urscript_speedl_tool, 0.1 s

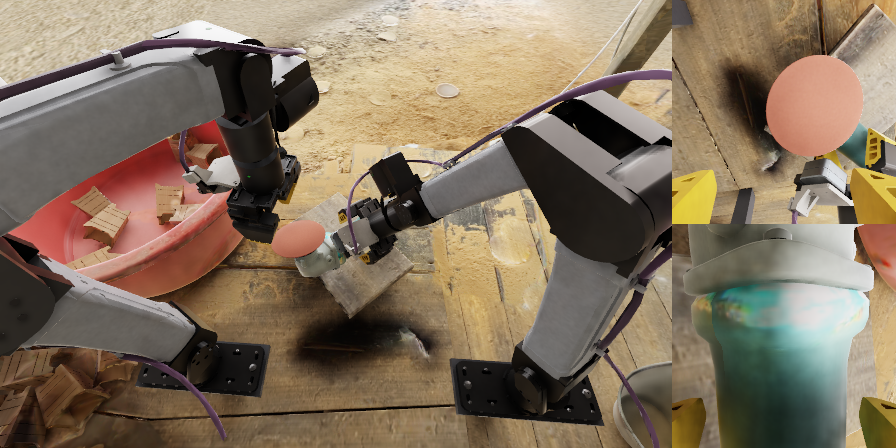R 17 575 357, -58 80 17, -46 -49 74, 74. L -110 388 284, -1 100 -1, 24 1 97, 65. Camera 751, -3 82 57, 100 4 0

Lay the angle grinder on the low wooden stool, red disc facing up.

speedl(in_tool([-0.001, -0.030, 0.038, -0.02, -0.01, -0.01]), a=5) # right
rq_move(164) # right
speedl(in_tool([0.000, 0.000, 0.000, 0.00, 0.00, 0.00]), a=5) # left
rq_move(77) # left
